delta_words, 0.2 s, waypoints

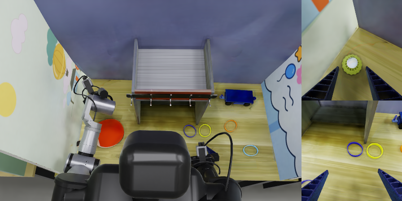R 194 1152 261, -12 59 80, 99 0 15, 103. L -317 1181 555, -31 77 56, 87 0 49, 58. Camera 1255, -1 91 41, 100 2 0

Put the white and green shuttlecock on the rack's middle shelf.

L left 6 down 4 away 11 tipaway 0 close 1
